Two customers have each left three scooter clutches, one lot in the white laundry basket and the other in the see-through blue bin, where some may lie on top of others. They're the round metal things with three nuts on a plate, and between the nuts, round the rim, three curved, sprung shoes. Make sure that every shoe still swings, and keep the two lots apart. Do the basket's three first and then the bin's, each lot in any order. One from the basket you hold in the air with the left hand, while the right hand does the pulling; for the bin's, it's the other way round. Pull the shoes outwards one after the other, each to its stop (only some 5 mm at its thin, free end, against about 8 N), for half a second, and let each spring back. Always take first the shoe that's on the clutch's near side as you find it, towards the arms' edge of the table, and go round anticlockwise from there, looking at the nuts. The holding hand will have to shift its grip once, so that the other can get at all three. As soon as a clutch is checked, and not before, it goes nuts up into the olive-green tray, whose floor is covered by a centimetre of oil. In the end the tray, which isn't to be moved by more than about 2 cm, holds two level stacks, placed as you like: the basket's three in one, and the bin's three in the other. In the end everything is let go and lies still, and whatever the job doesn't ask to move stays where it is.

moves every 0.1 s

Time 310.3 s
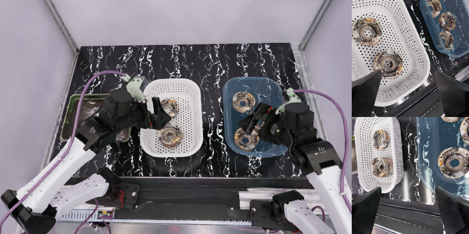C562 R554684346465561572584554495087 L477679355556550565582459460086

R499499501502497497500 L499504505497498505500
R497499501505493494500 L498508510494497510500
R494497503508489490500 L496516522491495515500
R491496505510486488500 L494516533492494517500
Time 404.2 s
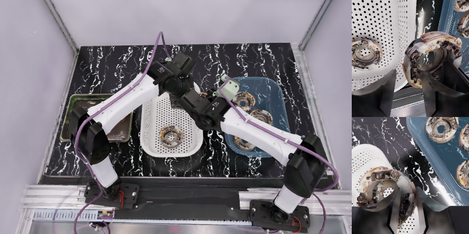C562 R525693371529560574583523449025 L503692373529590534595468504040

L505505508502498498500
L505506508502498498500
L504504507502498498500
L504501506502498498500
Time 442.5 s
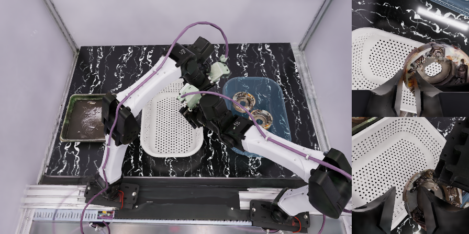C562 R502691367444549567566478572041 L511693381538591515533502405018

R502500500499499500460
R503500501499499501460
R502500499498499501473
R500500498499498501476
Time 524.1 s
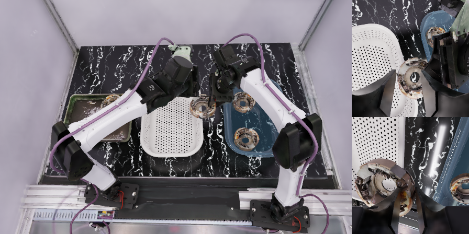C562 R525700379471593524596527511023 L506674381540555573592474470040

R490478506503483508490 L497535488492525513500
R490478505502480507490 L497538487491528513500
R489478505502481507490 L496540487491526513500
R490480503502483507490 L497541484491525513500
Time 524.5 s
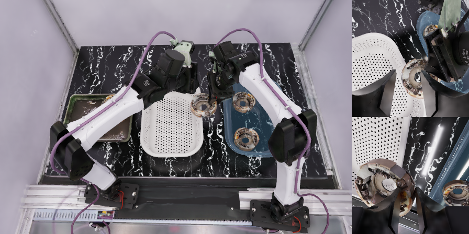C562 R525700382469593520593526524023 L506673384550553569587477456040

R490481499501484507490 L499542481490525513500
R491480496500488508490 L499544480489520513500
R490479497500491508490 L497544481488516512500
R490479497501494509490 L497544481488512512500
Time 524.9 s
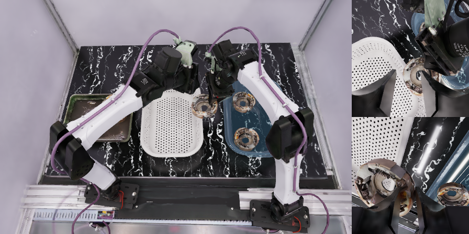C562 R525700382468593516591525532023 L507673383556553563581479445040

R490478498501496509490 L496544482488510511500
R490478498501497509490 L494544483488508511500
R490478498501497509490 L494544483487508511500
R490480498501497509490 L493541484488506511500
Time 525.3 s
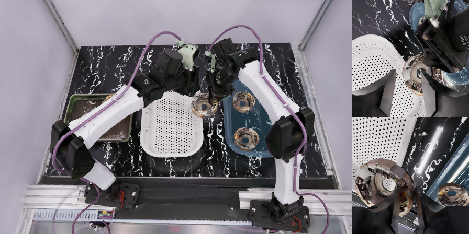C562 R525698382465592517590528534023 L507677382558556559579480442040

R491485497500498507490 L493531486490505509500
R493491496499498505490 L493519487492503507500
R496494496500499503490 L494509491495501504500
R498496498 L495504495497500502500
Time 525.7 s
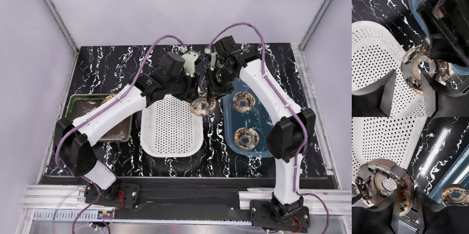C562 R523696382461591515588532535023 L506684379556564552578481441040

R499497499 L497501498
R500498500
R500498500 L500497501
R500498500 L500497501
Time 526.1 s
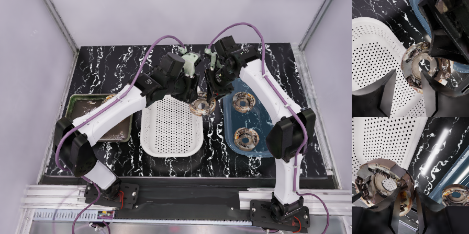C562 R523696382460591515588532535023 L506684379555565552578481441040

R500498500 L500497501
L500497501
L500497501
L500497501
L500497501
L500497501
L500497501
L500497501
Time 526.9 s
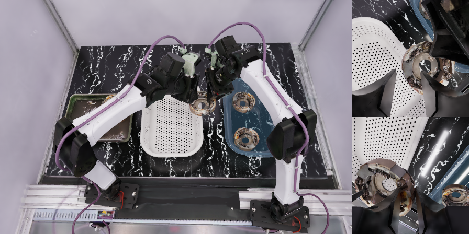C562 R523695381460590516588532536023 L506684379555565552578481441040

R500502500 L500497501
L500497501
L500497501
L500497501
L501497501
L501501502
